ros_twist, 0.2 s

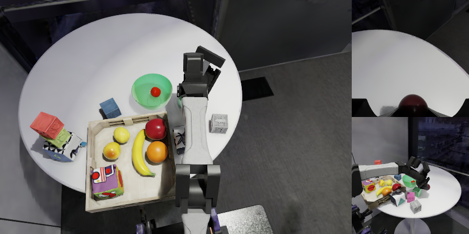R 628 -212 91, 64 -52 -56, -70 -70 -14, 44. Camera 150 1 766, 47 -12 -88, -25 -97 0

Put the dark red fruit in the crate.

twist: {linear: {x: -0.058, y: 0.053, z: 0.109}, angular: {x: 0.01, y: 0.06, z: 0.11}}
gripper: {position: 0.037}
